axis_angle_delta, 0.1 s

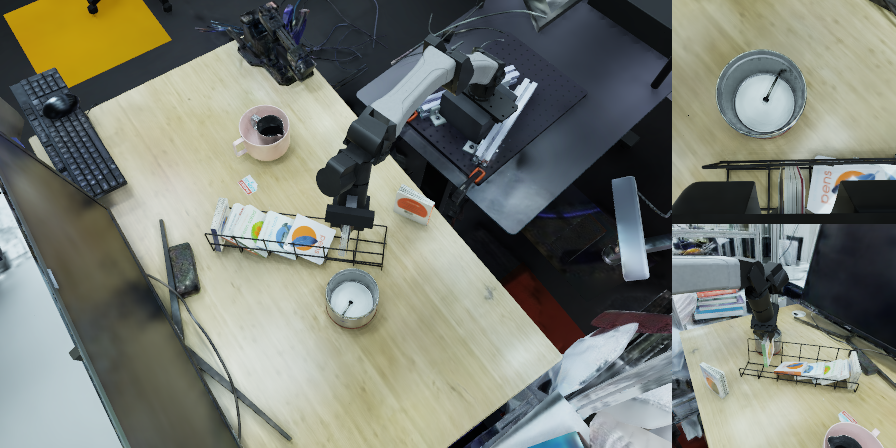R 550 79 138, 42 29 -86, 64 -77 6, 14. Camera 942 470 1245, -30 -33 -89, -74 67 0

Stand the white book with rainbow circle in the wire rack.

position: -0.1 -0.1 -1.4; rotation: -0.06 0.95 -0.30 1.6; gripper: 0.0
